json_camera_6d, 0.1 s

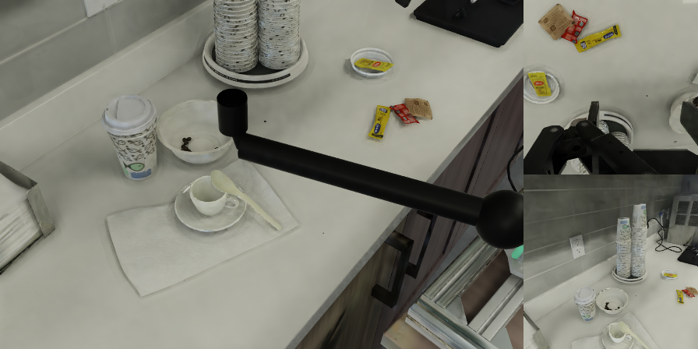R 244 -285 949, -26 65 72, -63 45 -64, 78. Camera 764, 0 -70 -71
{"arm": {"position": [0.244, -0.285, 0.949], "rotation": [0.735, 0.615, -0.287, -0.625, 0.450, -0.637], "gripper": 0.078}}

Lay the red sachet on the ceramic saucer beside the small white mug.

{"arm": {"position": [0.262, -0.253, 1.013], "rotation": [0.921, 0.372, -0.118, -0.342, 0.622, -0.705], "gripper": 0.079}}
